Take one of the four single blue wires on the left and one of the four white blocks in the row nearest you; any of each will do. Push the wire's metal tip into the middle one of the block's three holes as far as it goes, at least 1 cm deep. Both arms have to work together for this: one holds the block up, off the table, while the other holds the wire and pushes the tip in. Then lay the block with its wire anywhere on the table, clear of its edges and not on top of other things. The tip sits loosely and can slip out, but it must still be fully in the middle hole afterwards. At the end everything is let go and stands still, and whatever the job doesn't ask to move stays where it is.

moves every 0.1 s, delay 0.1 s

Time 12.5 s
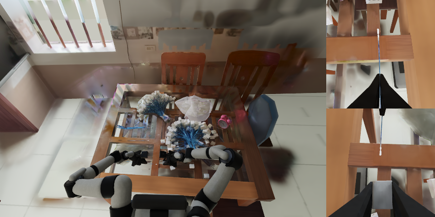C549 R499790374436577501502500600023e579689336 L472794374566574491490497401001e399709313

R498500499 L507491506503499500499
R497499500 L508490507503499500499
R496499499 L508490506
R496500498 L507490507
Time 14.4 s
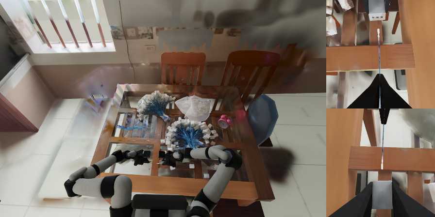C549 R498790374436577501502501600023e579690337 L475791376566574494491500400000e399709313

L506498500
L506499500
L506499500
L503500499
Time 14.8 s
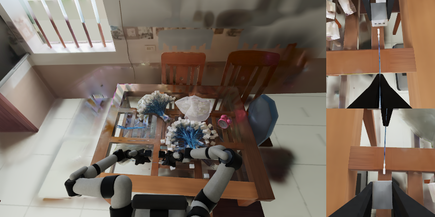C549 R498790374436577501502501600023e579690337 L477790376566574494491500400000e400709314

L502500499
hold
L501501498
L501501498
L501502498
L500502499
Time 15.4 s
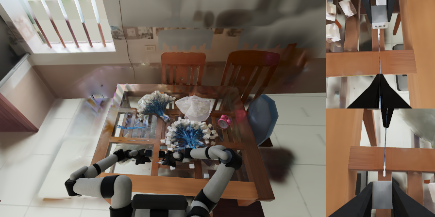C549 R498790374436577501502501600023e579690337 L478790376566574494491500400000e400709314

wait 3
L502501499
L504500499
L506499499
L507498500
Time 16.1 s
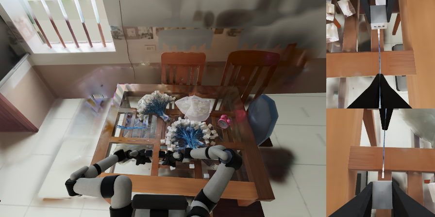C549 R498790374436577501502501600023e579690337 L479790376566575494491499400000e400709314

L506498500
L503499500
hold
hold
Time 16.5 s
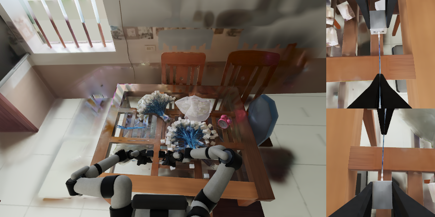C549 R498790374436577501502501600023e579690337 L480790375567574494491499400000e400710315

hold
L506499501
L510499501
L513499500
L510499500
R500507500 L505507500
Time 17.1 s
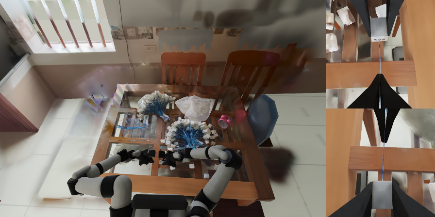C549 R498790374436577501502501600023e579691337 L484790375566575494492499400000e401711316

R500514499 L504512500
R500518498 L504516499
R499516497 L504515498
R499512498 L504511498
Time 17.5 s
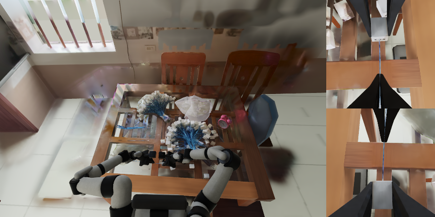C549 R499796374436577501503501600023e578694338 L484795376566575494492499400000e402714317

R499508498 L504507499
R499506499 L504505499
R499506499 L504505499
R499506499 L504505499
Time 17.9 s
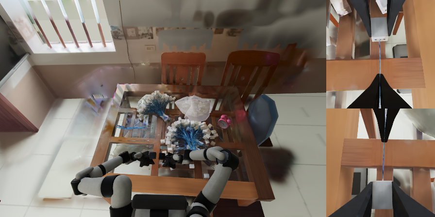C549 R499799374436577501503501600023e577696338 L484798376566575494492499400000e403716317

R500505499 L504505499
R500505499 L504504499
R499505500 L504504500
R499504500 L504503500
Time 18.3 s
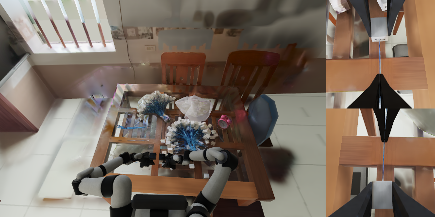C549 R499800374436577501503501600023e577697339 L484800375566575494492499400000e403717317

L504501499
L504499499
L503499500
L503499500
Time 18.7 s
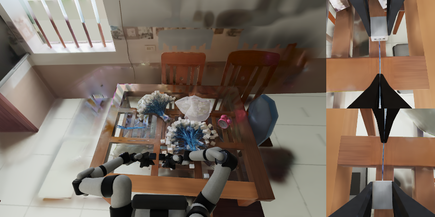C549 R499801374436577501502501600023e577698339 L484800376566575494492499400000e404717317

L503499500
L503500499
L503500499
L503499499
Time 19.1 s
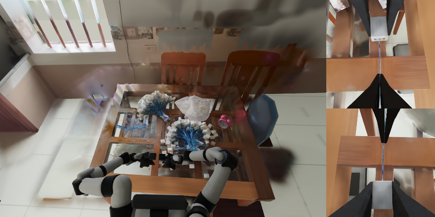C549 R499801375436577501502501600023e577698339 L484800376566575494492500400000e404718317

L503499499
L502499500
L502499500
L502499499
L502499499500500499514
L502499500500500499514
L500500500500500500511
L493503501
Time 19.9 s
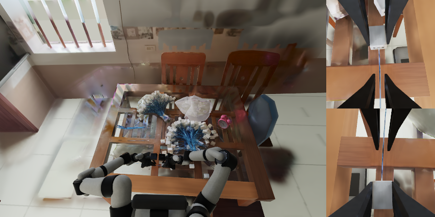C549 R498801374436577501502500600024e577698339 L487800375568573493490500400012e404718317

L492502502
L493502501
L494502501
R498499499 L494498501
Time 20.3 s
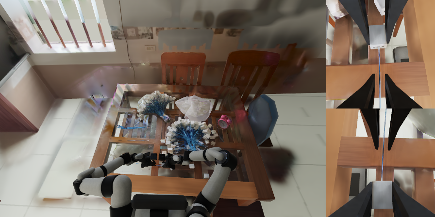C549 R498801374436577501502500600024e576698339 L486800375567574494491500400012e404718317

R495499499 L494494501
R495498500500500500518 L494488501
R497499500500501500518 L496483500
R500487501500501500516 L493476500
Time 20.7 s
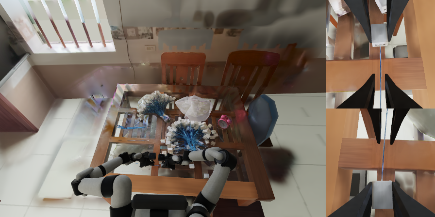C549 R497801374436577501502501600037e576697339 L484796375567574494491500400013e402715316

R502473503 L490471500
R504469505 L490478501
R505474508 L493487501
R504482503 L496493500
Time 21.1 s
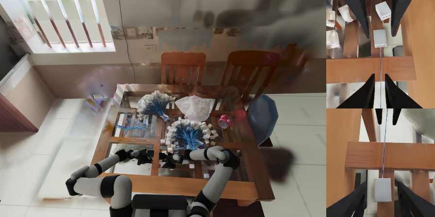C549 R499794374436577502503500600040e578693337 L480788376567574494491500400013e400709315

R503486501 L498494499
R503487503 L498495500
R503489503 L499495500
R504491502 L499495501
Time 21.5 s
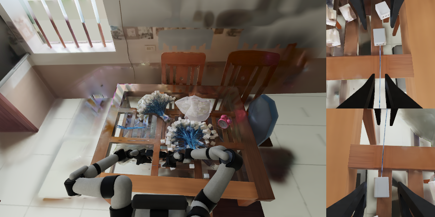C549 R499790374435576502502500600040e580690336 L479787375566574494491500400013e400707314

R504491501 L499494501
R504491502 L499494501
R503491502 L499495500
R502493502 L500496500
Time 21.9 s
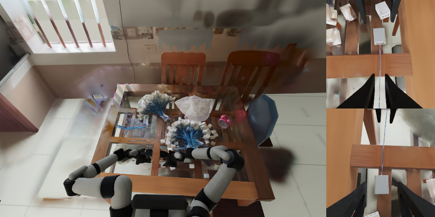C549 R500788374436576502502500600040e581689335 L478786375566575494492500400013e399706314

R501495501 L501496501
R501496501 L502497501
R501496501 L502497501
R501496501 L501497501
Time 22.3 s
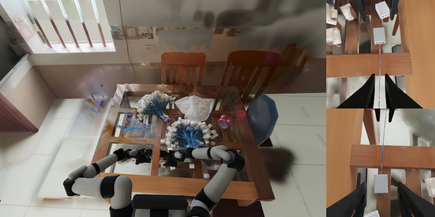C549 R500788374436576501502500600040e581688335 L478786375566575494492500400013e399706314

R501497501 L502497501
L501498500
hold
hold
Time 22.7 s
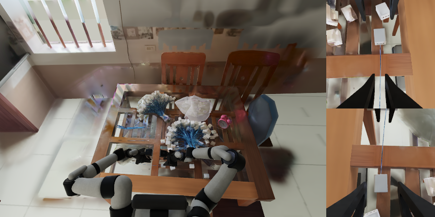C549 R501787374436576502503500600040e581688334 L479785376567574494491500400013e399706314

hold
hold
hold
hold
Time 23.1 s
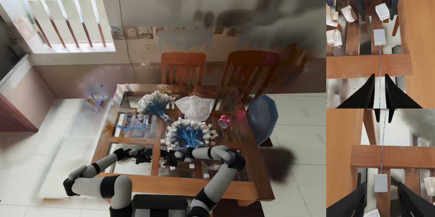C549 R501787374436576502503500600040e581687334 L479785376567574494491500400013e399706314

hold
hold
hold
hold
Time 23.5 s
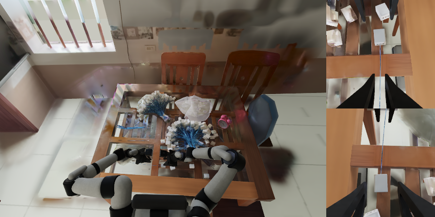C549 R501787374436576502503500600040e581687334 L479785376567574494491500400013e399706314

hold
hold
hold
hold
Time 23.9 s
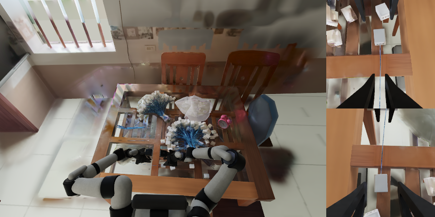C549 R501787374436576502503500600040e581687334 L479785376567574494491500400013e399706314

done
